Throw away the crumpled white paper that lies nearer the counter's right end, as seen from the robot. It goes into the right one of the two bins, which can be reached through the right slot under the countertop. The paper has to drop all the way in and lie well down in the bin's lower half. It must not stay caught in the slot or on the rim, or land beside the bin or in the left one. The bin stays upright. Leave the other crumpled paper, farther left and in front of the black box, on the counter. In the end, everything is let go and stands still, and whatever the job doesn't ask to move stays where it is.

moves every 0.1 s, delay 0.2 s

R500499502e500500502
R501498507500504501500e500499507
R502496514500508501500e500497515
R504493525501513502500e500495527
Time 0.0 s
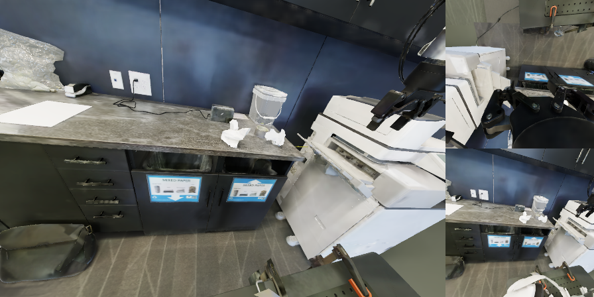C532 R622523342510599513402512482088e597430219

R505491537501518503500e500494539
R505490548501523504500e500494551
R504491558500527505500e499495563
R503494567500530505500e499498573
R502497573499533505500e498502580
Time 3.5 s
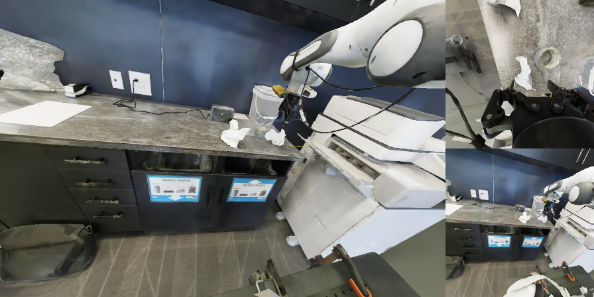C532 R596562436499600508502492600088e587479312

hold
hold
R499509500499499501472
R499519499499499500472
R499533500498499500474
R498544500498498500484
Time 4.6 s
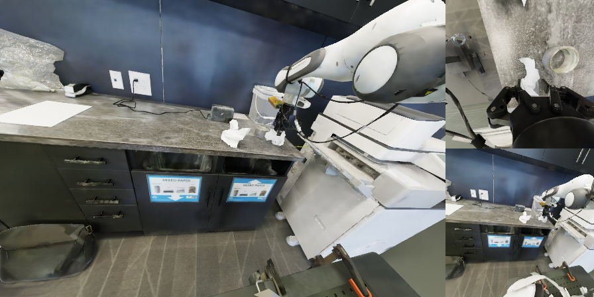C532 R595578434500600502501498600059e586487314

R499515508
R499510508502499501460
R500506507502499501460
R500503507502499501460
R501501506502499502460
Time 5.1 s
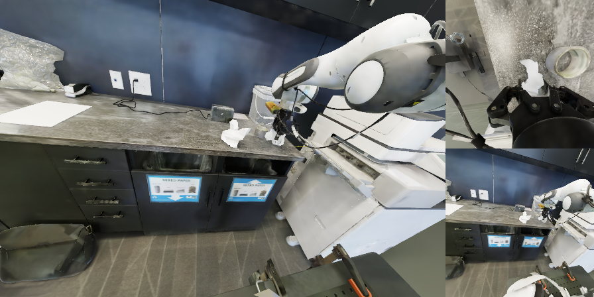C532 R595582435501600502500498600042e586491315

R501500505502499502462
R501500504502499502471
R501500504502499502480
R500501503502499501485
R499501502501499501488
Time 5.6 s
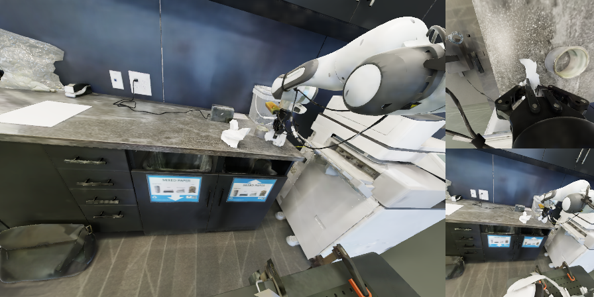C532 R595582435500600503501497600012e587492315

R499501501501499501489
R499501500500499500489
R499501499500500500489
hold
hold
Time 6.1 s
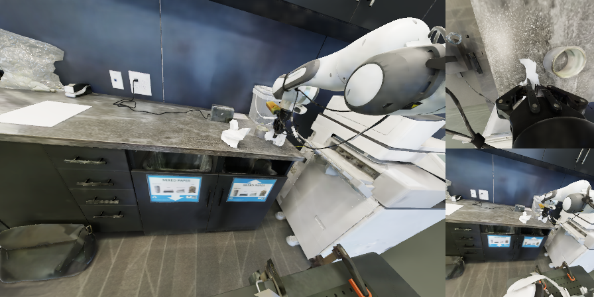C532 R595582436499600504500496600010e587491315

hold
R499501499
R500494498
R500487498
R500481498
R500476498
R500478497
R500483496
R500488494
R501491493
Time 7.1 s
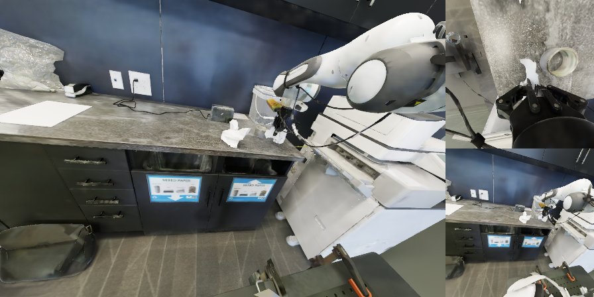C532 R595578438499600506500494600010e587490315

R501492493
R501492493
R501492494
R502493495
R502496497
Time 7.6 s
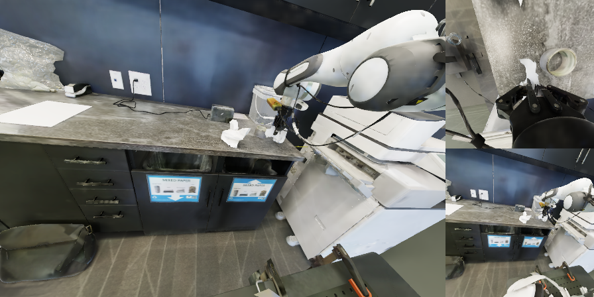C532 R595577437498600505500495600010e588490315

R502499498
R503502499
R502502499
R502502499
hold
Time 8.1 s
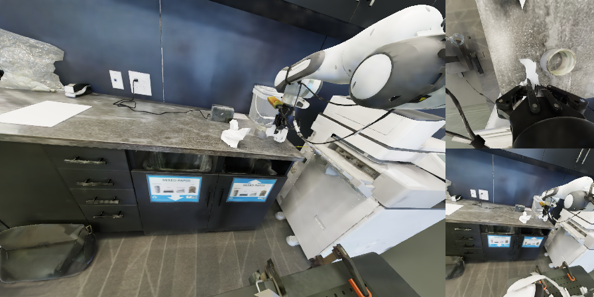C532 R595576436499600504500496600010e588489315

hold
hold
hold
hold
hold
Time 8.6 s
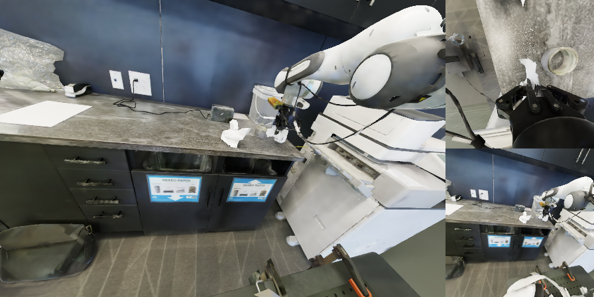C532 R595576436499600503500497600010e587488315

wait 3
R500499490501500503490
R501498478502501506490
R501496463502502510490
R499493451502501514490
R496491443501501516490
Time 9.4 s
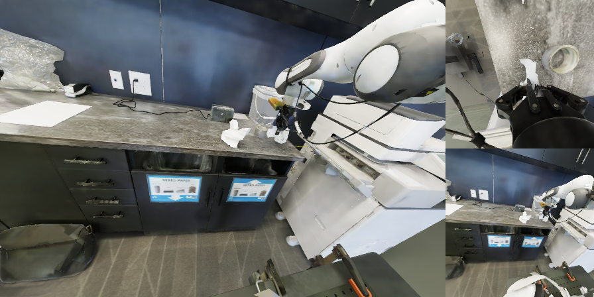C532 R597577433498600506502495600010e587482312

R494490439502501518490
R493490439502501518490
R493490440503501518490
R494491455503500514490
R492494458506501515490
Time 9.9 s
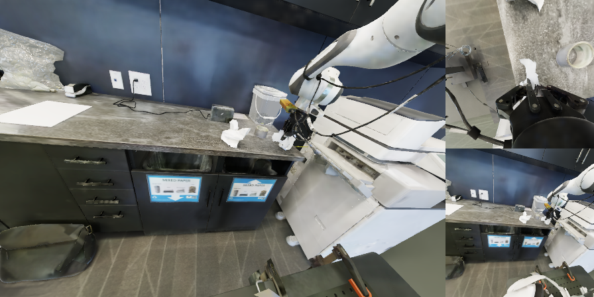C532 R599575414482598507507495600010e590463303

R491496459508502517490
R491498463508502517490
R492501464510503519490
R491503467513504521490
R489506470515505522490
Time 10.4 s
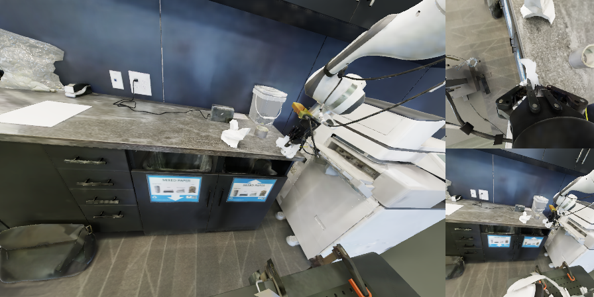C532 R597576399464592513512491599010e595452293

R490509473516506522490
R490512479518507521490
R490514484520507520490
R490518491522508518490
R491521496523509516490
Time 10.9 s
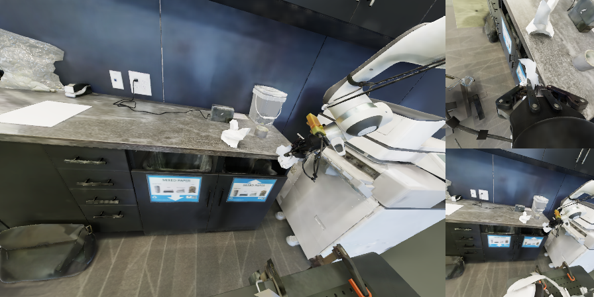C532 R592582385442575531525479595010e603449289

R490525503524509515490
R490528509526510514490
R492530514527510513490
R494532517528511512490
R496533519528512510490
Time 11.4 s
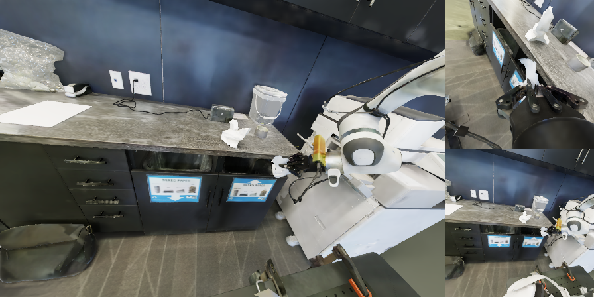C532 R587593379436554555540462583010e611455292

R498534521528514509490
R499535522529515507490
R501535524529516505490
R503536527529518503490
R504537531528519501490
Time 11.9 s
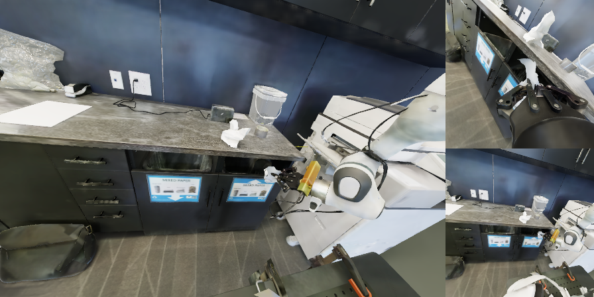C532 R582607377441526577555443561010e621474302

R502534538526518500490
R500531544523517500490
R497521554518513500490
R496513561513510500490
R498506558509508500490
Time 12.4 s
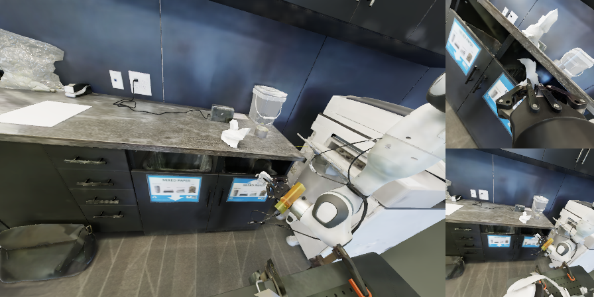C532 R577617383452507588562432539010e625492308

R496502560507506500490
R493503560505505499490
R493504556503505500490
R491505558502504500490
R491506559502504501490
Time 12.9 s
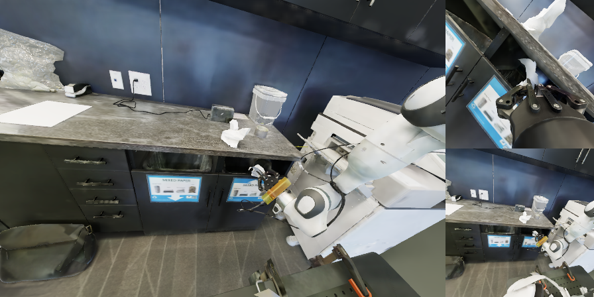C532 R571617399455502589562429533010e621501311

R494507554502505501490
R494508555502505502490
R495509553502505502490
R498508549502505502490
R500508546501505502490
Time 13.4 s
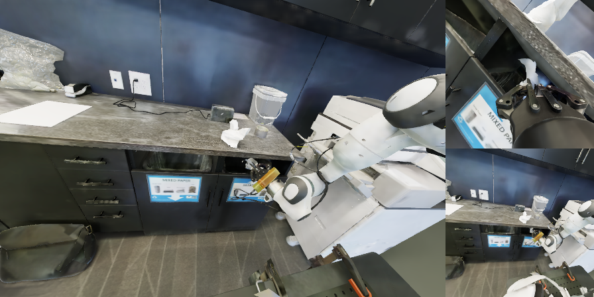C532 R564618413454502589562429533010e615505314

R502508543501505502490
R504507539501505502490
R505506536502506502490
R506506532502506502490
R508505527502506502490
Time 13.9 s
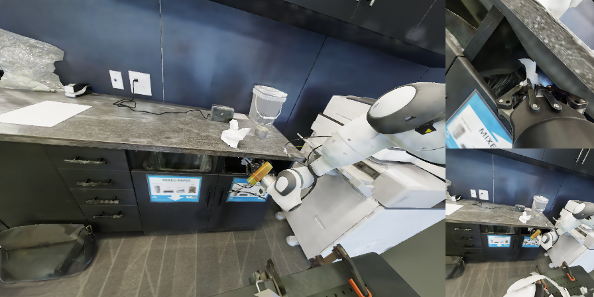C532 R561619422454502589561429534010e610510315

R509505526501505502490
R510504525501505502490
R509503526501505502490
R508503526501505502490
R509503523501505502490
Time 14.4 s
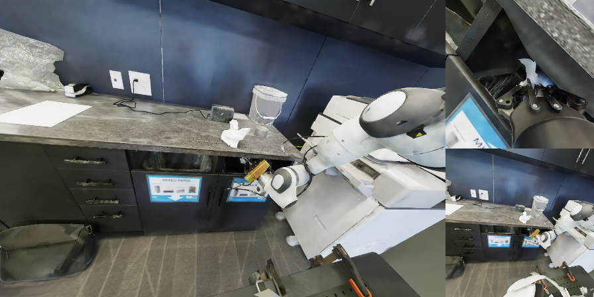C532 R559619425454502589561428533010e608512316

R510503521502505502540
R511503518502506502540
R513503517501506502540
R513503516501506502539
R513502516502505502530
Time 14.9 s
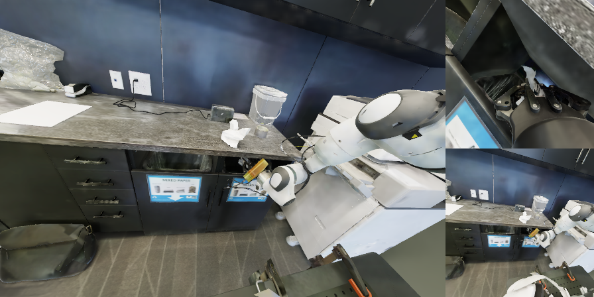C532 R558620427454502589561429533028e607514316

R511501515502504502521
R509499512502503502513
R507498509
R504497505
R503497502
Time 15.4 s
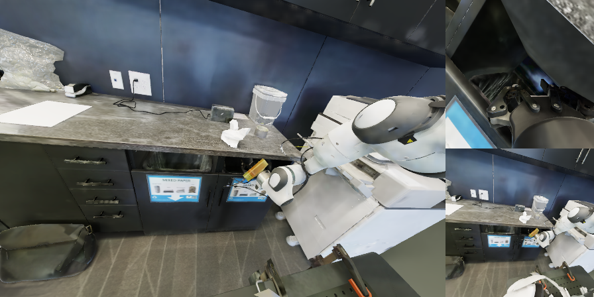C532 R561621430458500591564429530058e607516316

R501498499
R501499498
R500499498
R499500497
R499500497
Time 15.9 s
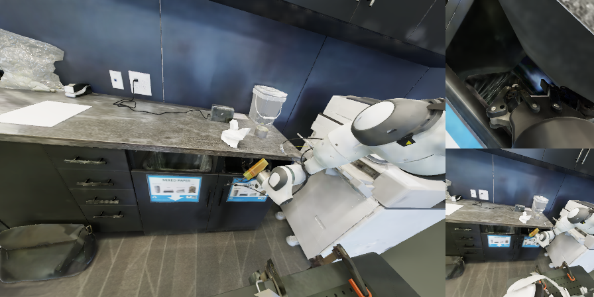C532 R562620431459500591565430529058e607517316

R499500497
R499499497
R499499498
R499499498
R500498499
R500498499
R500498499
R499498499
R499498500
R499497500
R499498500
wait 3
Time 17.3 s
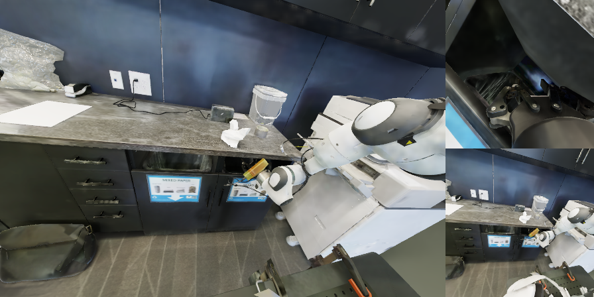C532 R561620431458500591565430529058e608517316

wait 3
R505500490
R510500480
R516499467
R521498459
R522497456
R523496454
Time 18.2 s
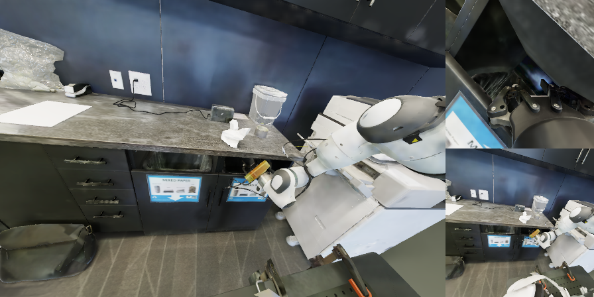C532 R564621424458500591565430530058e611514315

R521495456
R519494459
R514494470
R512494475
R510494479
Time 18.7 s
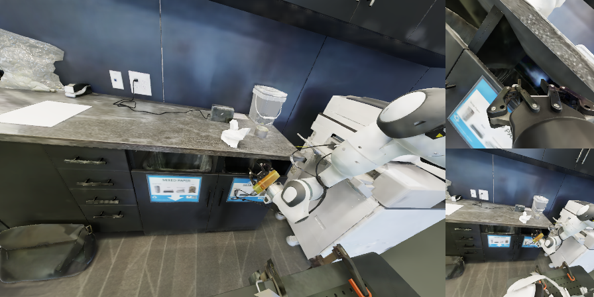C532 R572621408458501591565430530058e619509313

R509495482
R509496484
R508497487
R507497491
R506497493
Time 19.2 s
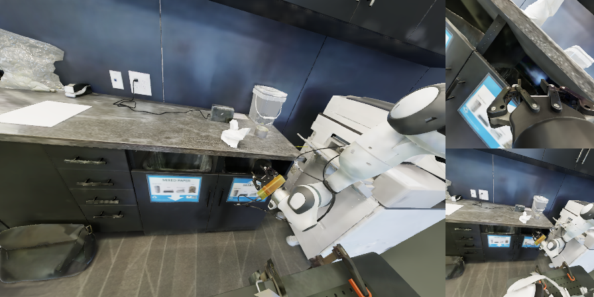C532 R574621402458501591565430531058e621506312

R507497493
R507497492
R508497492
R507498495
R505498498
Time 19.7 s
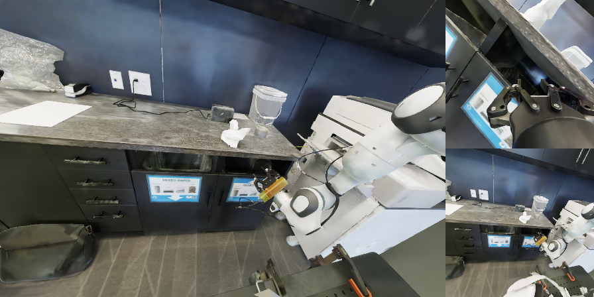C532 R575621399458501591565430531058e622505311

R504498500
R503498501
R503498501
R503499501
R502499501
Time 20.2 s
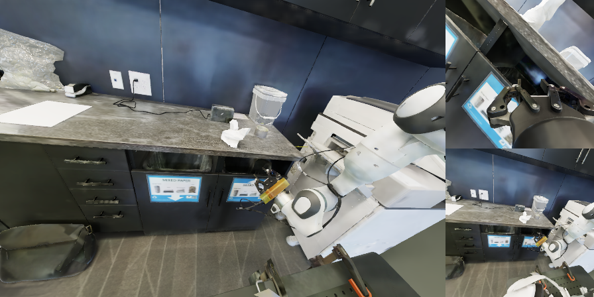C532 R576620398458500591565430530058e623505311

hold
hold
R498501501
R498501501
R498501500
R498501500
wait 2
